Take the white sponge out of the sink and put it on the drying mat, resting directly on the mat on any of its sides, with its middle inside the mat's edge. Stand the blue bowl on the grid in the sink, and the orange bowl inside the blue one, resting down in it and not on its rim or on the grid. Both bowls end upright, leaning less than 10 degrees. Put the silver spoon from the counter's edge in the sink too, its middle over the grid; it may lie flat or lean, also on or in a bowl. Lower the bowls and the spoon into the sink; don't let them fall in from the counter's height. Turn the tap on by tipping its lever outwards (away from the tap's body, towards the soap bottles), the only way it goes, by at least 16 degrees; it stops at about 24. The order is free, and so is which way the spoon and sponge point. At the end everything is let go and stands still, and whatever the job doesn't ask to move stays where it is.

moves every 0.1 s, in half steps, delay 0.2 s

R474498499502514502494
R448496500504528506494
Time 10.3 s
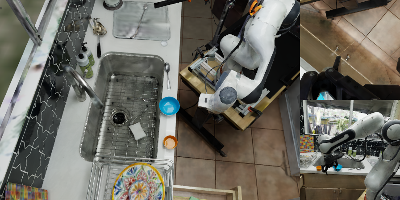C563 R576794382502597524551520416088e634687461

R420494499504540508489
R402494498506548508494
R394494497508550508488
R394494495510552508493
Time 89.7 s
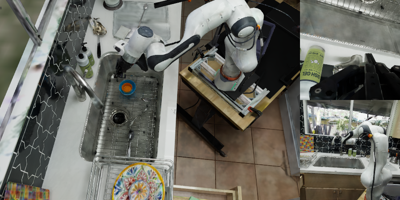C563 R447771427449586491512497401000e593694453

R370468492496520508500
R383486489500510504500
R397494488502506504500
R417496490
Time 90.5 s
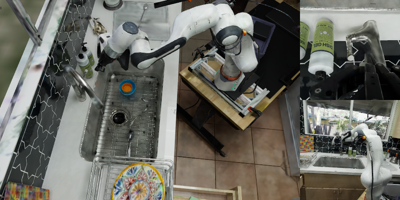C563 R425763428443582496495492400000e579702450

R448506492
R450506492
R452508492
R458506490
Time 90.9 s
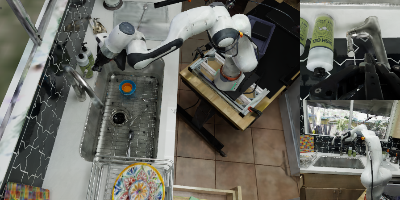C563 R422763429443582497494493400000e576704449

R464506490
R469506487
R473506487
R475504487
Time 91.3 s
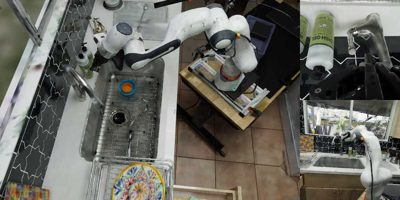C563 R420763429443582498494493400000e574706449

R476502489
R480494491
R486488495
R494486496
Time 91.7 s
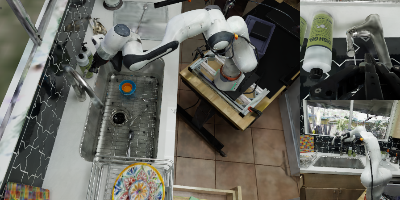C563 R417765428443582497495493400000e572708449

R500490498
R504494498
R504500500
R506502500
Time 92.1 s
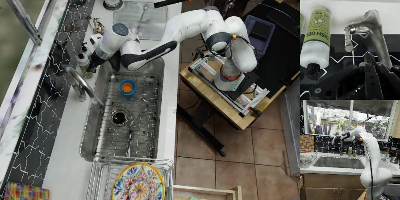C563 R416763428443582496496493400000e571709449

R506502502
R506502502
R506502502
R506502502
R506502502
R506502502
R504502500
R504500500
R504498500
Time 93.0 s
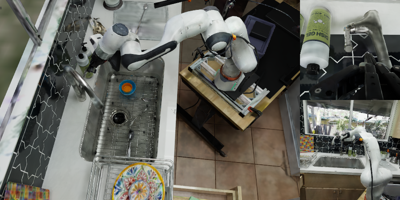C563 R416764428443582496496493400000e571709449

R504496500
R502496500
hold
hold
hold
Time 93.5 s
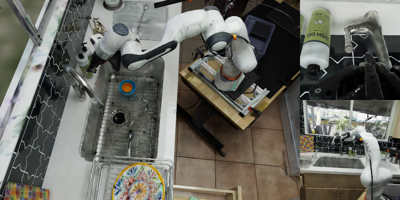C563 R417763428443582496496493400000e571708449

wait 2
R486522499
R474542499
R460562498
R444574496
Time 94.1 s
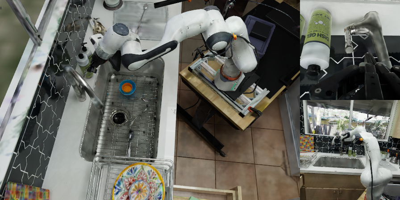C563 R417765428444583497496493400000e570709449

R440568505
R438556513
R447536526
R455518534
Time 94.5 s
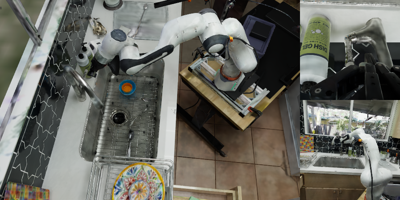C563 R414775428445583497496493400000e567712449

R464508538
R468504539
R469500531
R470500537
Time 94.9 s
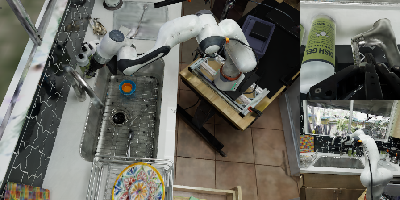C563 R412779432445583496496493400000e565715450

R470500541500500506500
R470500545500500506500
R470498541502500508500
R470496541502502508500
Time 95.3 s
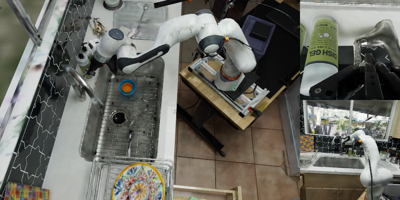C563 R412780435446584496496492400000e565715451

R468494539502502508500
R468492541502500508500
R468492545502500508500
R468492543502500510500
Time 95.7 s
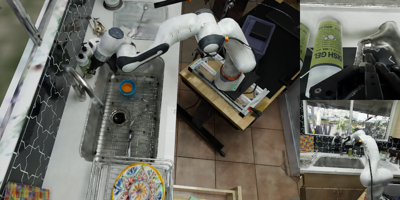C563 R412781437446584496496493400000e564715451

R466488539500502510500
R465486534500502510500
R465484530500502510500
R465484530502500510500
